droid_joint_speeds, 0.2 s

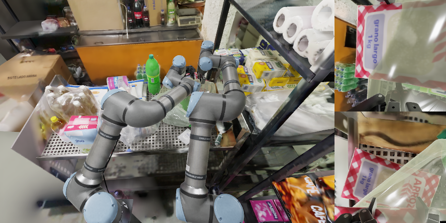R joints 81 -37 41 -98 -88 73, 859 -246 140, 7 2 -100, -99 -12 -8, 70. L joints 56 -40 55 -131 -80 48, 859 -104 138, 45 -9 -89, -88 -20 -43, 0. Camera -120 -25 940, 65 2 -76, 1 -100 -2

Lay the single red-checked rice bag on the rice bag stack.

[-0.05, 0.07, -0.13, 0.06, -0.01, 0.09, 0.20, 0.00, 0.15, -0.28, 0.11, -0.07, 0.14, 1.00]
